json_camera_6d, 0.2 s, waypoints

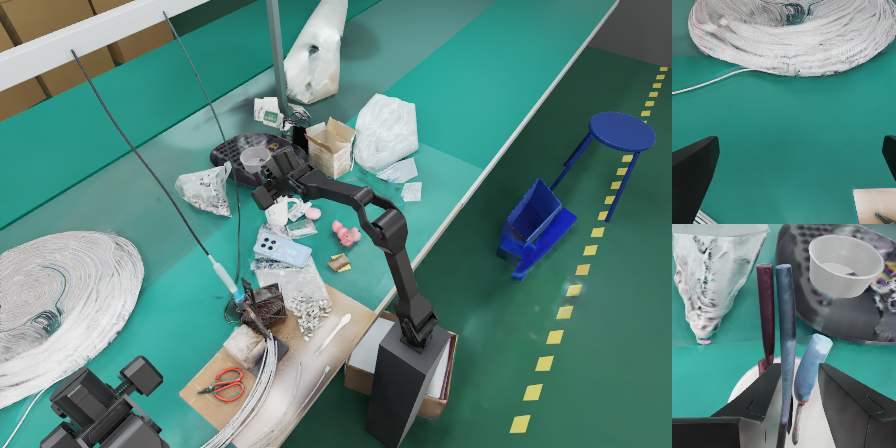R -192 -119 1293, -53 -9 84, 72 -58 39, 19. L -421 311 762, -61 6 79, 61 -59 52, 86. Camera 1052, 0 -66 -75
{"right": {"position": [-0.192, -0.119, 1.293], "rotation": [-0.457, -0.809, -0.370, 0.716, -0.581, 0.387], "gripper": 0.019}, "left": {"position": [-0.421, 0.311, 0.762], "rotation": [-0.503, -0.802, -0.324, 0.614, -0.595, 0.519], "gripper": 0.086}}

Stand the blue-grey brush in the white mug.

{"right": {"position": [-0.191, -0.119, 1.293], "rotation": [-0.458, -0.808, -0.371, 0.715, -0.582, 0.386], "gripper": 0.020}, "left": {"position": [-0.421, 0.311, 0.762], "rotation": [-0.503, -0.802, -0.323, 0.614, -0.595, 0.519], "gripper": 0.086}}
